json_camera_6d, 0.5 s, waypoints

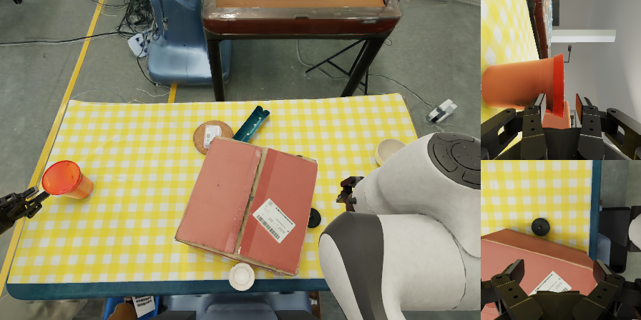R 222 132 547, 1 41 91, -2 91 -41, 85. L -622 104 787, 76 -61 23, -3 -39 -92, 38. Camera 876, -1 -40 -91
{"right": {"position": [0.222, 0.132, 0.547], "rotation": [1.000, 0.010, -0.016, -0.016, 0.913, -0.408], "gripper": 0.085}, "left": {"position": [-0.622, 0.104, 0.787], "rotation": [-0.651, -0.691, 0.314, -0.029, -0.390, -0.920], "gripper": 0.038}}

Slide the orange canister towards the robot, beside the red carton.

{"right": {"position": [0.222, 0.132, 0.547], "rotation": [1.000, 0.010, -0.016, -0.016, 0.913, -0.408], "gripper": 0.085}, "left": {"position": [-0.614, 0.099, 0.792], "rotation": [-0.658, -0.689, 0.306, -0.004, -0.403, -0.915], "gripper": 0.038}}
